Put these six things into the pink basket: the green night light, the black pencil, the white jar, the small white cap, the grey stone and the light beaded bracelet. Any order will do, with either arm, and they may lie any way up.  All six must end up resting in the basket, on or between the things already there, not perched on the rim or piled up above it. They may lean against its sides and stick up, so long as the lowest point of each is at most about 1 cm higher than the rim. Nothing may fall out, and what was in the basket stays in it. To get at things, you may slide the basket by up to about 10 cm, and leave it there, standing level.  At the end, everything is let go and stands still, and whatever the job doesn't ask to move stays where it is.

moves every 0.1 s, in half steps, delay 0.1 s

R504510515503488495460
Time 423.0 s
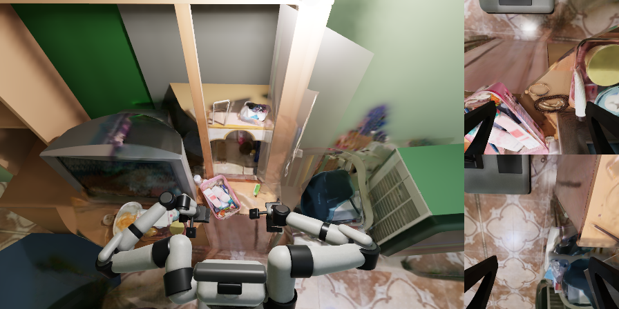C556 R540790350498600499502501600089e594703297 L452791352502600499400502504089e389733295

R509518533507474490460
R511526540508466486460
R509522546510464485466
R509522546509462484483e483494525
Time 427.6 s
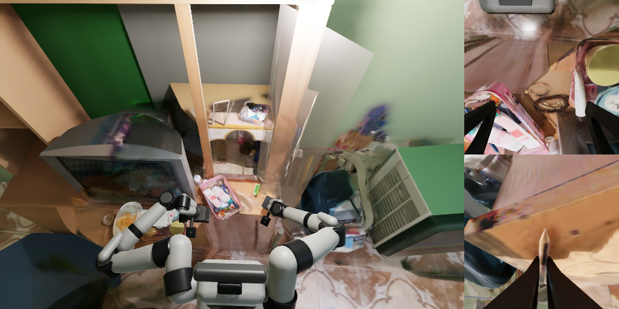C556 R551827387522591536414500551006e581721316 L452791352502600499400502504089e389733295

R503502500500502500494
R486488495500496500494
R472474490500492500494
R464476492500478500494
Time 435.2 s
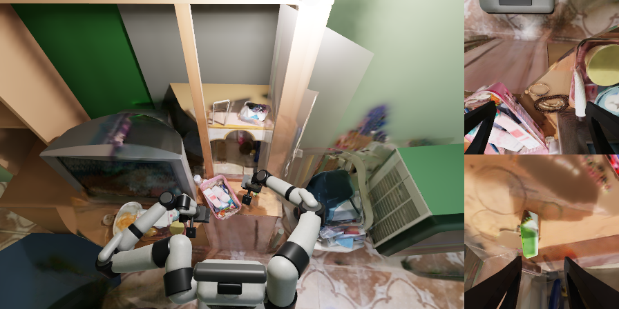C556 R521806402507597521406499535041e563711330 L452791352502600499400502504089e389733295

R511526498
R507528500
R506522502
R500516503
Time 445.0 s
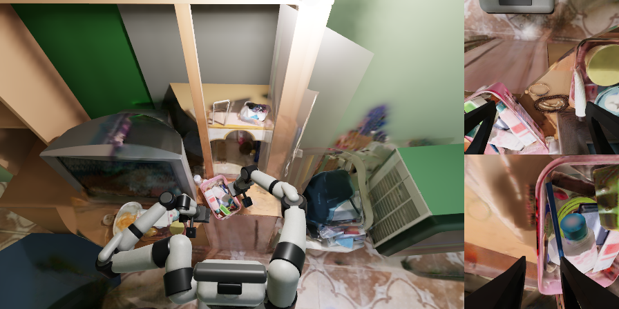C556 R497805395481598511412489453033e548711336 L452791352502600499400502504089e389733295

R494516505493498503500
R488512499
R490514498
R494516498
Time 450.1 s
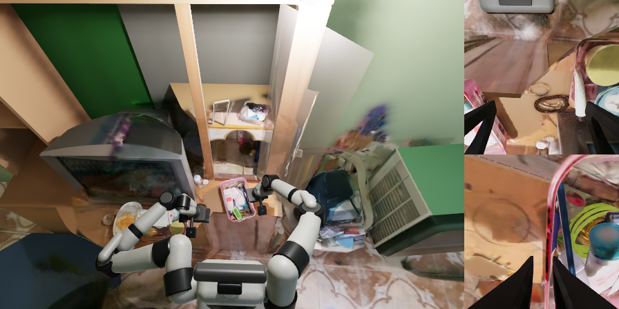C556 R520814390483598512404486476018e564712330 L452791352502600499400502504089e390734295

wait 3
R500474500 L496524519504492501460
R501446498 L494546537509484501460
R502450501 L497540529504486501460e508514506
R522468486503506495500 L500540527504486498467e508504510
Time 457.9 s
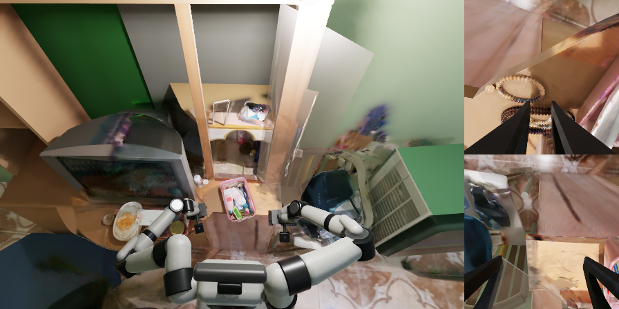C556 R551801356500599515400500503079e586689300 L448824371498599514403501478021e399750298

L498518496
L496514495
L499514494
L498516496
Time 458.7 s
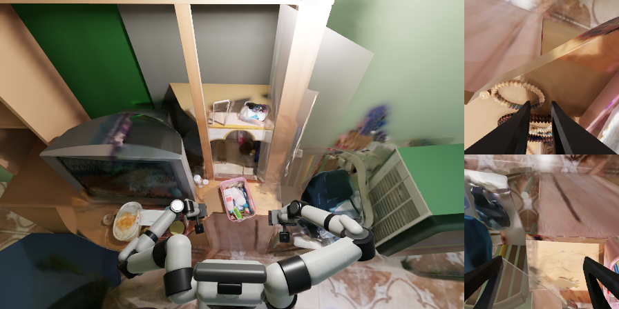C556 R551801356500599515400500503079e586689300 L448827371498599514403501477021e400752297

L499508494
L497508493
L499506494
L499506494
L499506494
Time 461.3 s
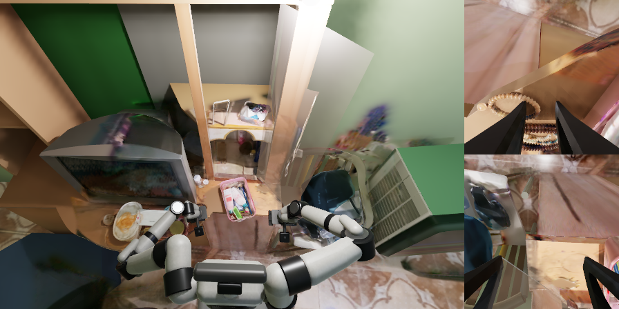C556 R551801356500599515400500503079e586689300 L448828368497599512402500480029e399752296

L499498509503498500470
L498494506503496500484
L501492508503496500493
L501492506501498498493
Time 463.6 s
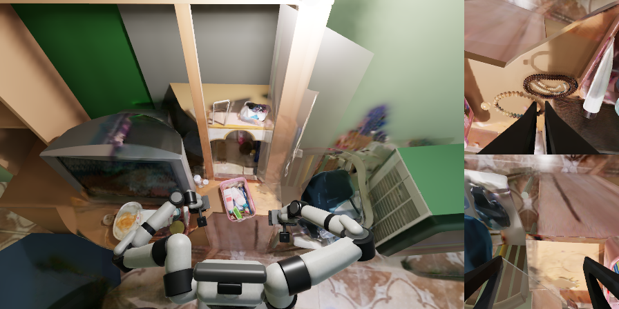C556 R551801356500599515400500503079e586689300 L453807374497599513403500477007e397745302

L505504493e496488502
L505506493
hold
L501504496
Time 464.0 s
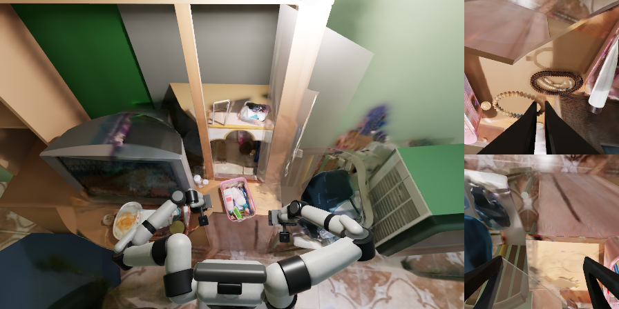C556 R551801356500599515400500503079e586689300 L455805374498599513402501478007e397743303

hold
hold
hold
hold
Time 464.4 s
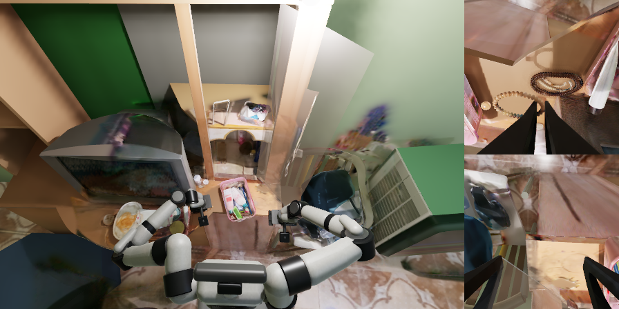C556 R551801356500599515400500503079e586689300 L455806373498599513402501479007e398743303

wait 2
L525500517502500501493
L550498537504500501493
L541494532
L542488534e524492536
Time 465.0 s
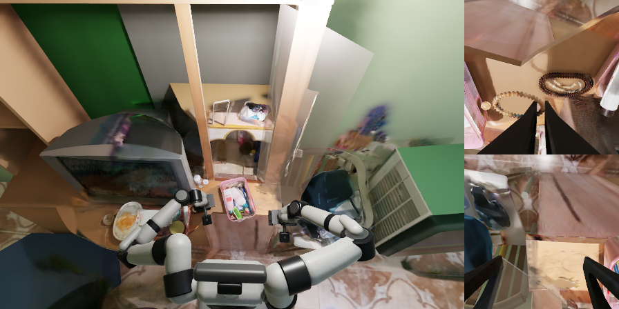C556 R551801356500599515400500503079e586689300 L460807376498599513402501479007e401746306

L544494538505500503493e529488545
L553488547508500503493
L562482548507500500493
L561490545504500501493
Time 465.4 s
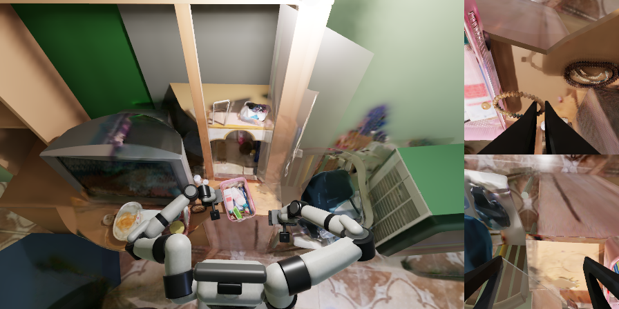C556 R551801356500599515400500503079e586689300 L469806382497599515402501479007e407746313

L556496539504500501493e541488546
L552494537e537476545
L545488541506500502493
L537488541506498502493
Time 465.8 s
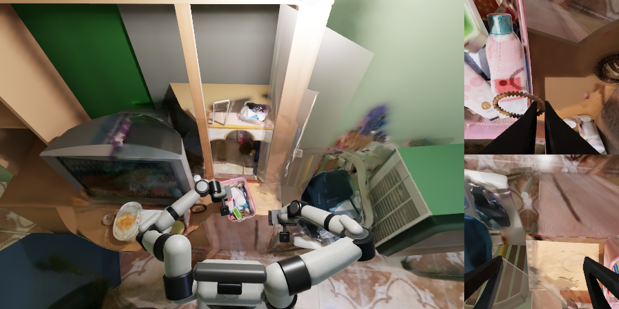C556 R551801356500599515400500503079e586689300 L480807389496599516402500479007e415746321

L538494526
L520498514e513478519
L505508506e502474514
L501508508
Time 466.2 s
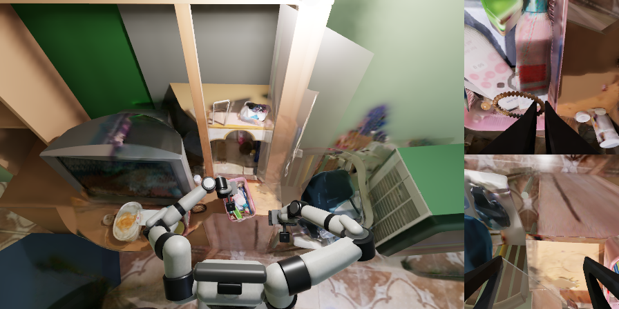C556 R551801356500599515400500503079e586689300 L486807393496598518402500479007e421745326

L499512509
L502512504
L500512503
L504510501e501488506
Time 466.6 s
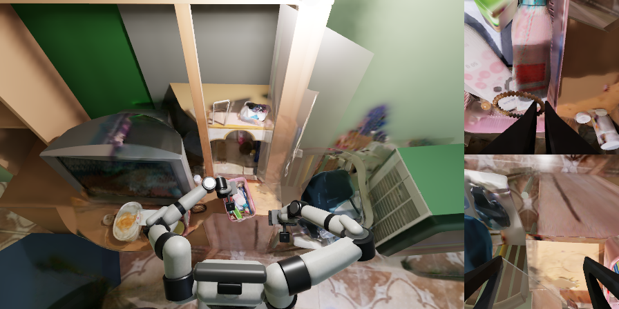C556 R551801356500599515400500503079e586689300 L485808394496598519402500478007e421744326

L504510501e501486506
L499510502
L498500510
L501498508503500500514
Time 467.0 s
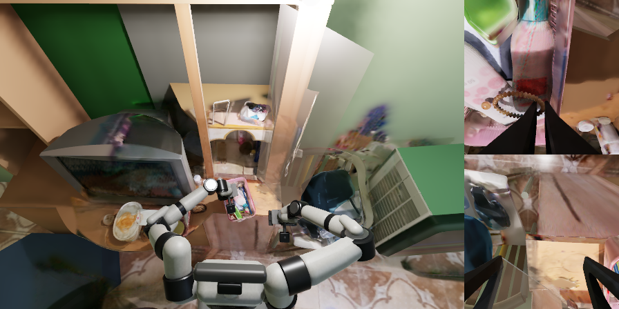C556 R551801356500599515400500503079e586689300 L486812392496598517402500479007e421743327

L503496507503500500510
L501498506503500500507
L501496506
L499496504
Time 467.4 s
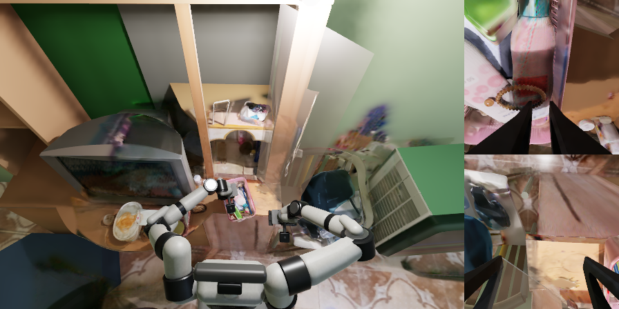C556 R551801356500599515400500503079e586689300 L486812393496598518402500479017e421743327

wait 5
L498464503
L497428505
L485428518513492506500
L460456528524482512500
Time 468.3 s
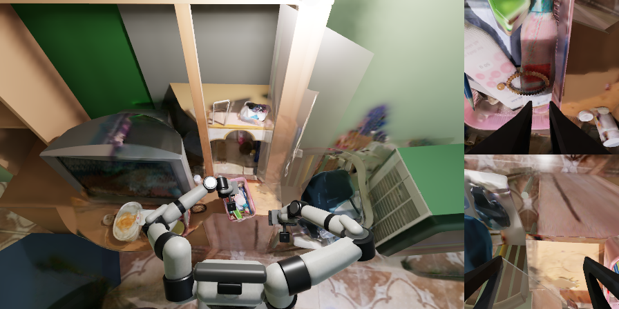C556 R551801356500599515400500503079e586689300 L486803395496598521402501478016e420741327

L447488526527480517530e474478489
L442510520525480517530e479484488
L447506524527480517518
L448496532530478516500
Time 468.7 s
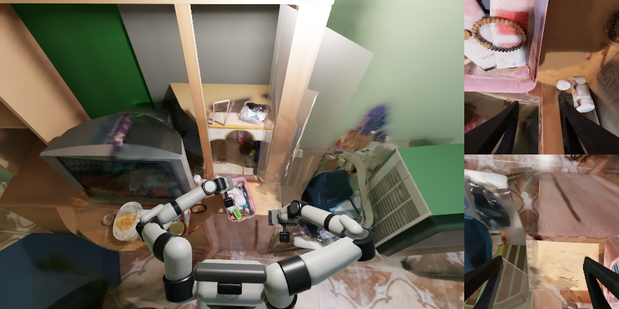C556 R551801356500599515400500503079e586689300 L476800401481591538407496463044e416737326

L453502526527480517500
L450506523526480516500
L448510522526480516500
L450508523525478517500e509506501
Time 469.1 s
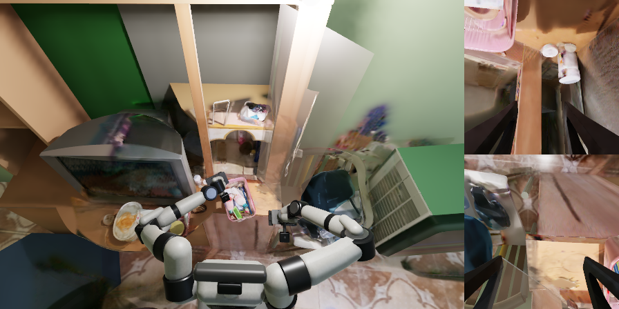C556 R551801356500599515400500503079e586689300 L466797410466577554415498448046e415738324

L451510522525478517500e514506505
L459508520521482515500
L476502517516488509500
L480510511508494506500
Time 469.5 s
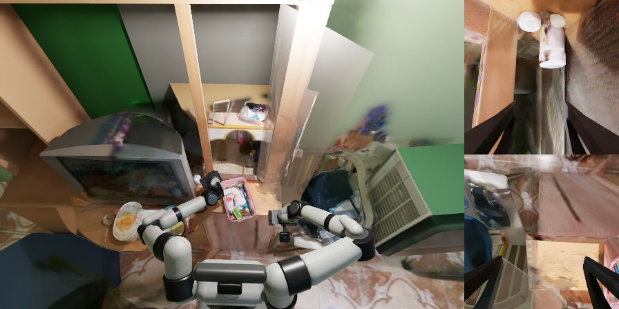C556 R551801356500599515400500503079e586689300 L455798415449563559424499435046e417740324

L483516507504498505500
L482518505
L488516504502500501500
L490512503
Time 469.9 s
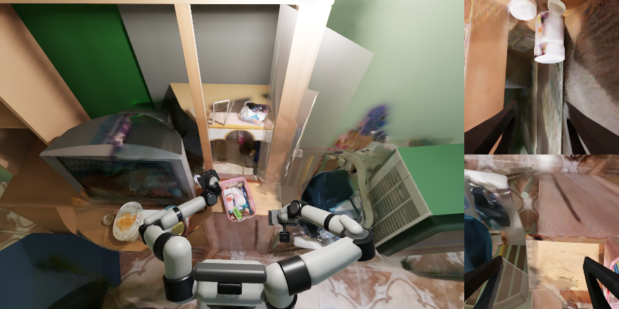C556 R551801356500599515400500503079e586689300 L451799417446559560425499434046e418741324

L490512503
L492510504502500501500
L492508504
L493508503e504494505
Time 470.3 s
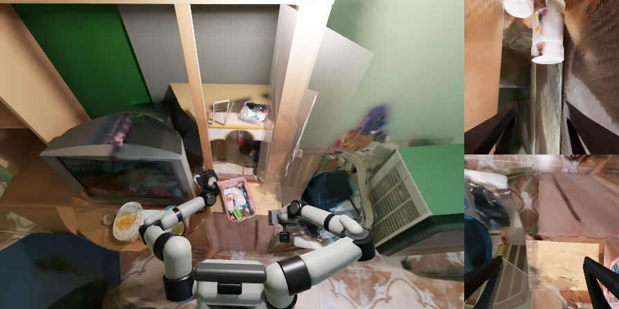C556 R551801356500599515400500503079e586689300 L449800418445557561425499434046e418742324

L495508504502500501500e504492505
L497510498
L506504499
L507502500
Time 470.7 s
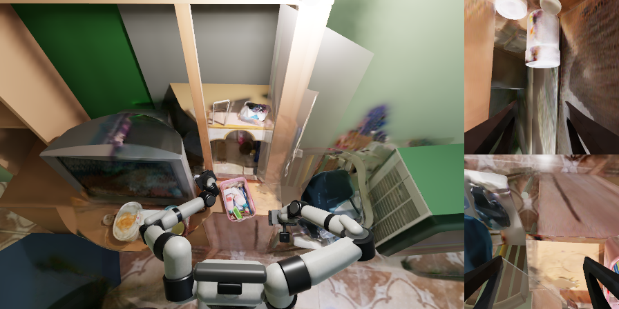C556 R551801356500599515400500503079e586689300 L447802419444556561426500433046e418741324

L506502499
L504504498
L504504498
L502504497
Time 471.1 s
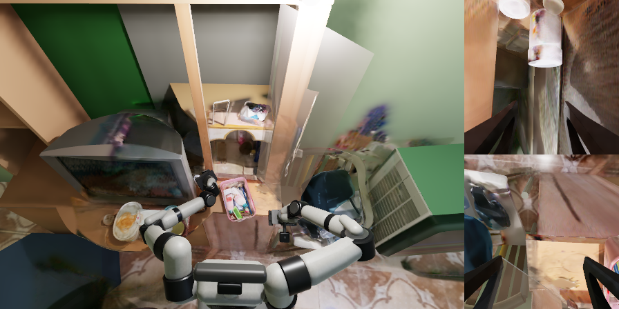C556 R551801356500599515400500503079e586689300 L448802419445556561426500433046e418741324

hold
hold
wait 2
L492520504
L484538509
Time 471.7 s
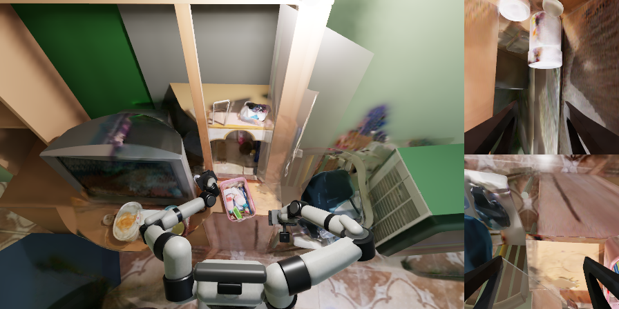C556 R551801356500599515400500503079e586689300 L448802419445556562425500434046e418742324

L485550507
L496556502
L500542503
L498528506
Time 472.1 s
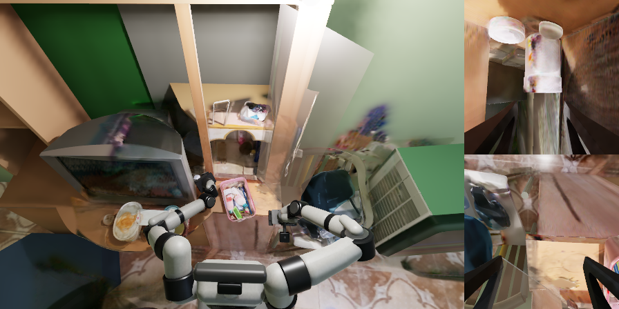C556 R551801356500599515400500503079e586689300 L446811420445556561425499434046e421745325

L493514510
L490512510
L495508507500500500486
L499506502500500500486
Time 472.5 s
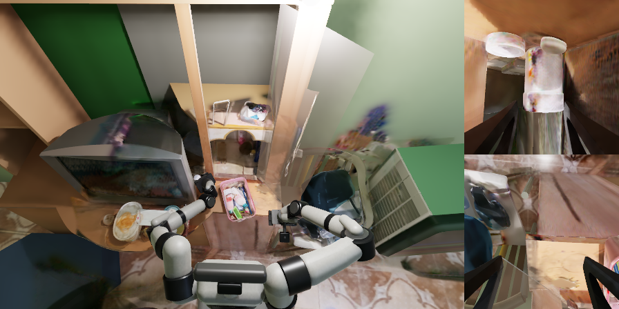C556 R551801356500599515400500503079e586689300 L445814422445556562425500434043e423747325

L502500501500500500492
L500502500500500500492
L498502499500498500492
L500478497
L501454496
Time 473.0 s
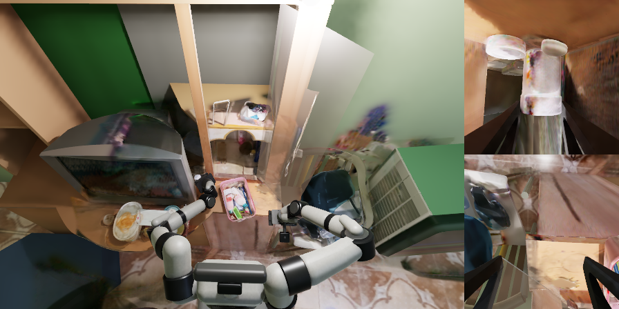C556 R551801356500599515400500503079e586689300 L445814422445556562425500434040e423747325

L511430491498500499490
L508416489
L518424485489504492490
L524442480479508485490
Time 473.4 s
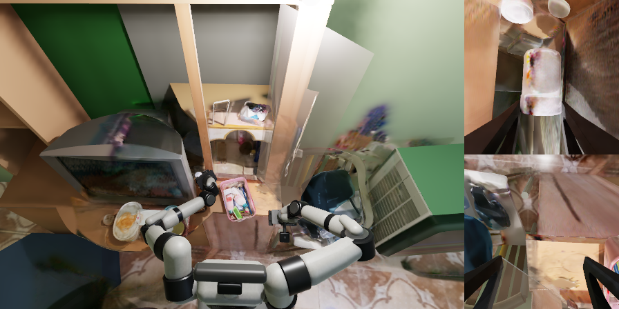C556 R551801356500599515400500503079e586689300 L449802419447559561425501434039e418741325

L508466489487504491490
L494480501
L496496499
L494500498
